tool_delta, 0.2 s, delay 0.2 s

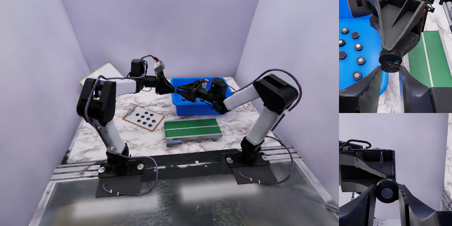R 59 479 694, -86 -6 50, -8 100 -2, 28. L 17 468 686, 99 9 7, 7 -2 -100, 22. Camera 710, 0 68 73, 100 0 0

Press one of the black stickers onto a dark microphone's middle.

R500501500500500500487 L498499513499500500490
